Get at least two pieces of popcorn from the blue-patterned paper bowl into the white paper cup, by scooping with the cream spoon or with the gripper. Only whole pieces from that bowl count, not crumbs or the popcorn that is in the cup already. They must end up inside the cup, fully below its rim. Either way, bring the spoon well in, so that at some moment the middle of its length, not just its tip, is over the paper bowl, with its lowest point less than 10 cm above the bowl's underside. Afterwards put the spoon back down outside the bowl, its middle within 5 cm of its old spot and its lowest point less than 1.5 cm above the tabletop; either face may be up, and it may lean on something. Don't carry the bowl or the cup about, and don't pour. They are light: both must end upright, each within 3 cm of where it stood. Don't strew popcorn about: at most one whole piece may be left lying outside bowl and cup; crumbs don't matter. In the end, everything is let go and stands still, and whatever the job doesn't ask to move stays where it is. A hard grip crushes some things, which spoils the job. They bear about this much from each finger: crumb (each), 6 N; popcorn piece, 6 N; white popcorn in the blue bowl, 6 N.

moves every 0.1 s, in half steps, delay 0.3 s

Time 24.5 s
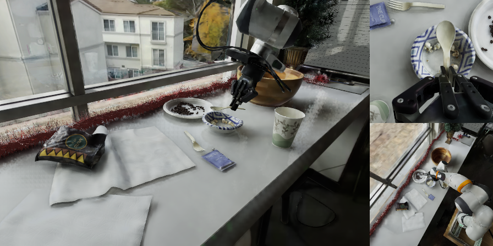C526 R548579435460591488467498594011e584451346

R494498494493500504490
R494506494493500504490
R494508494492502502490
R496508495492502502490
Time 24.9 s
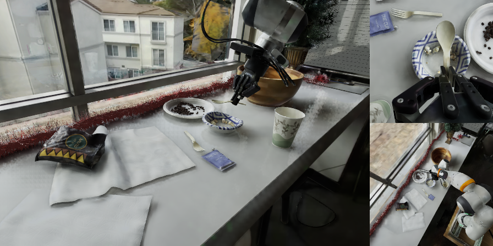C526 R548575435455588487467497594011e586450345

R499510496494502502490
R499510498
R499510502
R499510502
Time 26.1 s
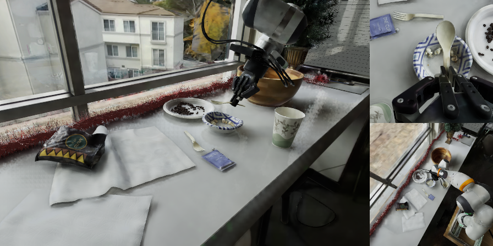C526 R547576435454587484467499595011e586451346

R502500499499502498490
R504500499
R511506501502510493490
R520510502503518489490
R531516505507530481490
R539520503507536475490
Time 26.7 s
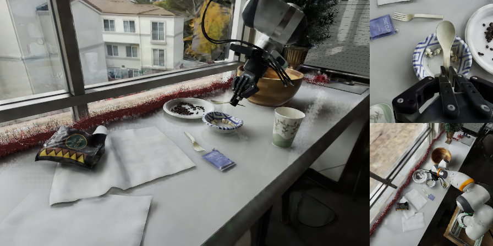C526 R547576435454587485469500595011e586451346

R532514496506528479490
R531508493506524479490
R531502493506524479490
R534502494506524479490
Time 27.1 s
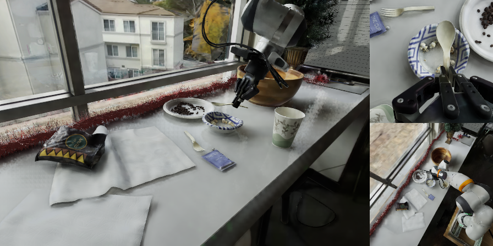C526 R550579437459591492484501599011e585450345

R533500490505518482490
R533500490505516482490
R533498492503516482490
R533498492503516482490
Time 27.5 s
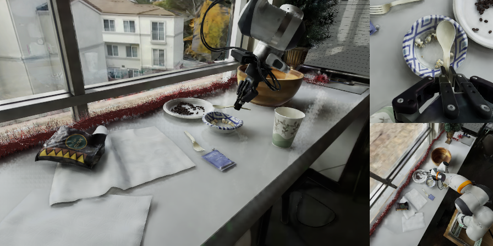C526 R552581438464593497495501600011e582450344

R529496491504512484490
R524496491504508486490
R520494490505504488490
R518492490505502490490
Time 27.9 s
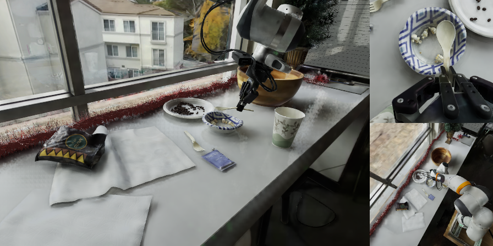C526 R555582438469595499504502600011e581450343

R516490491504500493490
R516490491504500493490
R516490491504498493490
R512490492505498494490
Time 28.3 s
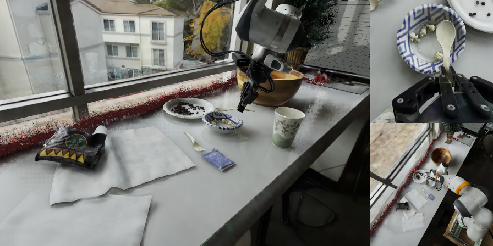C526 R556583438471596500507502600011e580450343

R506492492
R503494495
hold
hold
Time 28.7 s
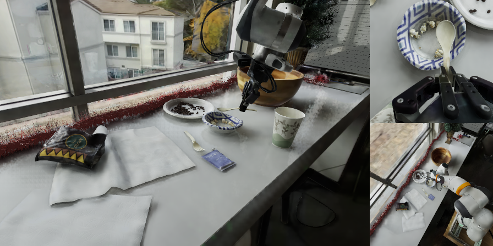C526 R557582437474596502506500600011e580448342

R501502502
R501504504
R499504502
R499504504
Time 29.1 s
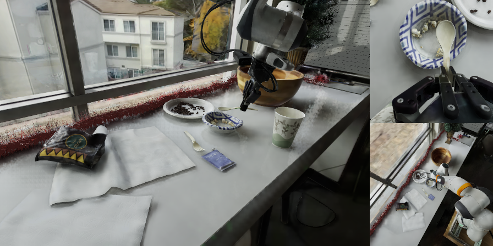C526 R558581437474597502506499600011e580447341

R499504504
R499504504
R499504504
R499504504
R499504504
R499504504
R499502504
R499502504
R499500504
R499500504
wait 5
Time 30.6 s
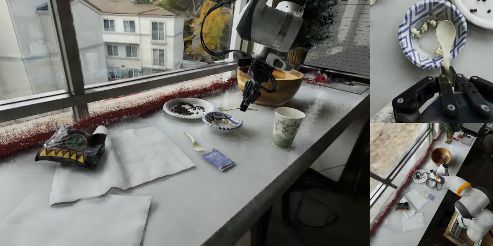C526 R558581437474597502506499600011e580448341

R499498498499500496490
R501498496500502492490
R500494492499502482490
R498492488498502473490
R495490485497502463490
R492488481497504457490
R492490480496504453490
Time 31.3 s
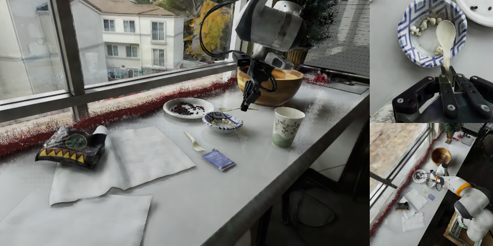C526 R559581437479598502506499600011e578448340

R491492478496504451490
R494496479496504451490
R495498483496504453490
R496502487495504457490
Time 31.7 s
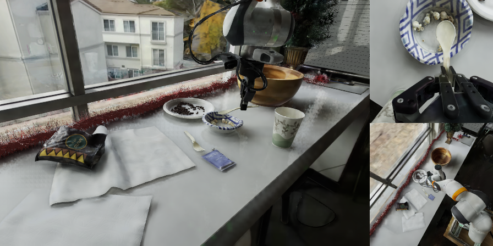C526 R557580435500600501507499600011e571448336

R497504490496504459490
R498508494496504468490
R499510498499504475490
R502512499500502485490
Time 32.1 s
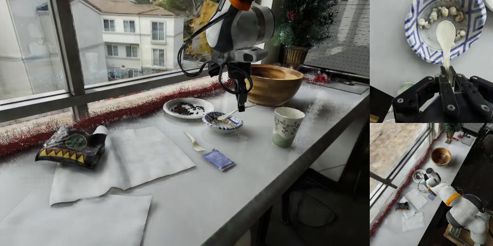C526 R555580431522598500507499600011e562451333

R506512500500502492490
R506506500
R504504501498502501490
R502506501499502504490
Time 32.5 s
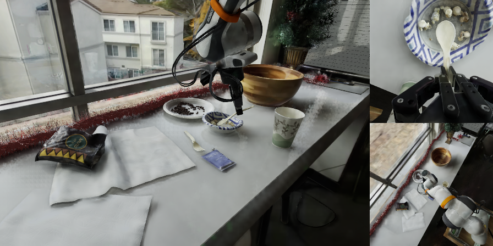C526 R554583431532595499508498600011e557456333

R500506500500502506490
R498506501500500508490
R494506500500500508490
R491506497498500509490
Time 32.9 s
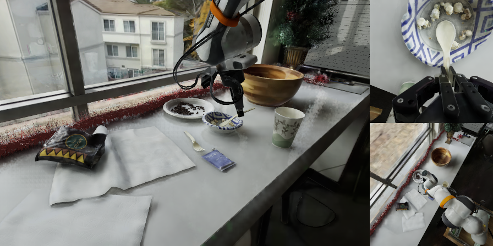C526 R556584431533594499508499600011e556457334

R488506493498500509490
R488504493498500509490
R488504493498498509490
R489502493498498507490
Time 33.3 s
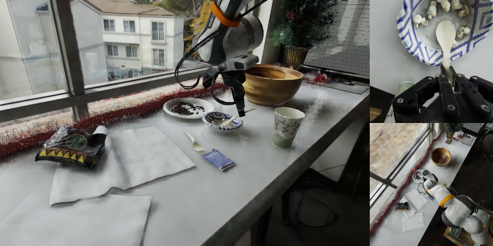C526 R557585432533595499509498600011e557457335

R496500493
R498498494
R498496494
R498496494
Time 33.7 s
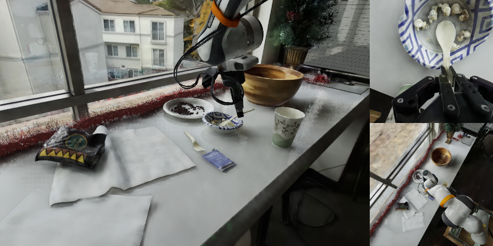C526 R555586432530595499509499600011e557457335

R498496494
R499496496
R501496498
hold
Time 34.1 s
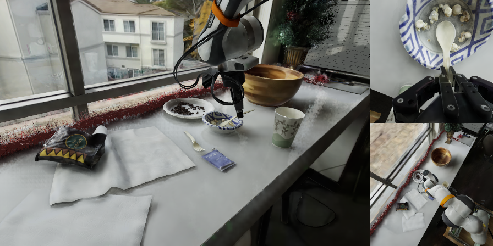C526 R555586432529596498508499600011e557457335

hold
hold
hold
hold
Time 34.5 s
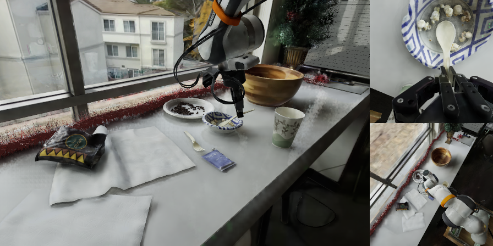C526 R555585431529596498509499600011e557456335

R499502502
R497504503501500502490
R494506502
R492508502502502506490
R490510501502502506490
R488510502502502508490
R488508502500500506490
R487506500500500506490
